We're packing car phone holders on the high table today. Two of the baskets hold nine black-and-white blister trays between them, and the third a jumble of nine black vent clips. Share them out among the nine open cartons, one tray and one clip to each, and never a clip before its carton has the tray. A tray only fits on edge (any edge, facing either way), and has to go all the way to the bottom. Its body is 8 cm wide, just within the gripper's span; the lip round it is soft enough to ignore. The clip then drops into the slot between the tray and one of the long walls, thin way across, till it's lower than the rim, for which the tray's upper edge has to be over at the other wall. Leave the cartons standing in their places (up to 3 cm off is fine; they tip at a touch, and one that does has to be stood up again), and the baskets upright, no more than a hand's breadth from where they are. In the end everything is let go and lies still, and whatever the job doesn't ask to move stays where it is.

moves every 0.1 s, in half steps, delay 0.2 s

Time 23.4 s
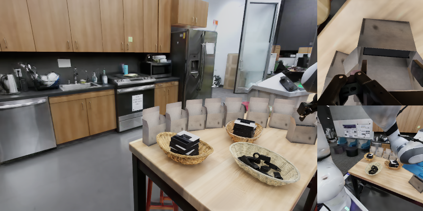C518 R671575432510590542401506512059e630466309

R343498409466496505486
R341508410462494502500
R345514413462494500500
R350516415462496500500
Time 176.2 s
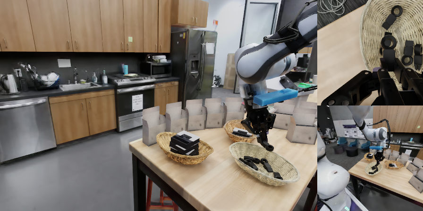C518 R599580394523595479404519480017e621465306

R548466572536514490490
R546468569534512491490
R545466571534512491490
R547466575536510490490
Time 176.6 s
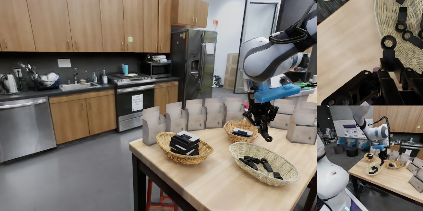C518 R605576405526596493404525491017e623465305

R546468573535510488490
R547468575535510488490
R548468577536510490490
R545470576536508490490
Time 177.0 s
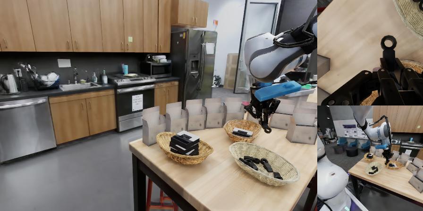C518 R611571417530595508405530501017e624465305

R547470579536508490490
R546472582536508490490
R543474581534508491490
R544476583534508491490
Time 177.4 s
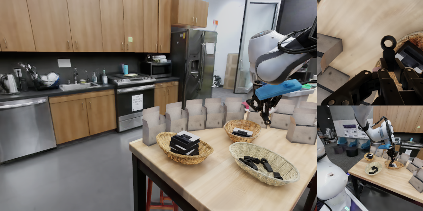C518 R619566430534591525406532512017e624465306

R544476587536508490490
R543476584534508491490
R542478587535506493490
R543478588536506495490
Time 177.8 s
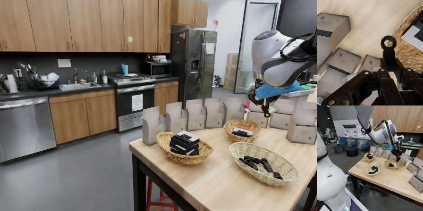C518 R624562440538585537408532521017e623465308

R541480585534504495490
R542488587534502500490
R541494589534498504490
R538498584532498505490
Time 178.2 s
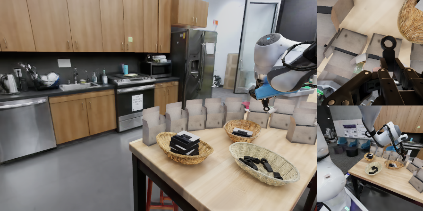C518 R630559452540577550409529529017e622466313

R539504586532496508490
R539508590532492513490
R534510584529492512490
R537516587530490513490
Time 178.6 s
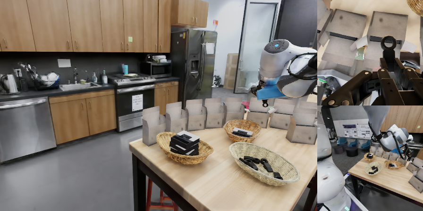C518 R636558464535569563407518532017e622469320

R535520590530490513490
R527520576524490512490
R523526572518492508490
R510522553512494505490
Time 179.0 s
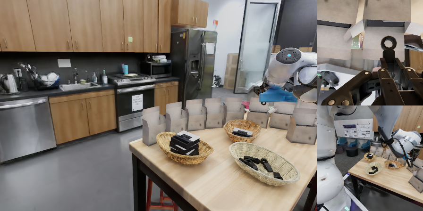C518 R643559474528561574405506531017e621473330

R507526555510494506490
R502520542507494505490
R504528537505494504490
R503532530504494503490
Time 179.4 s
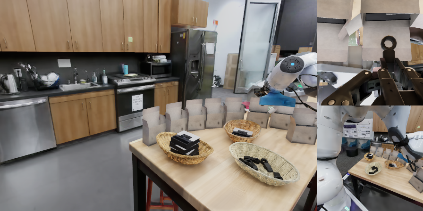C518 R645563481525557578405501530017e621478339

R502534524
R501530522
R501524520
R500520518
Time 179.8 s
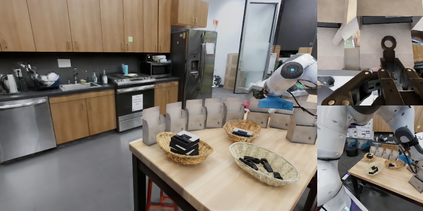C518 R646568484523556579404499528017e624481344

R501518515
R502514512
R502514512
R502514512
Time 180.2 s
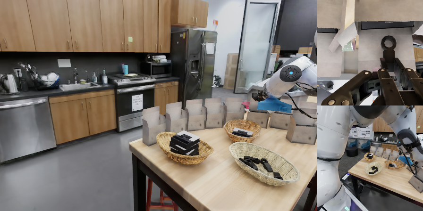C518 R646570486523556579404499528017e625483346

R502512508
R501508506
R500504504
hold
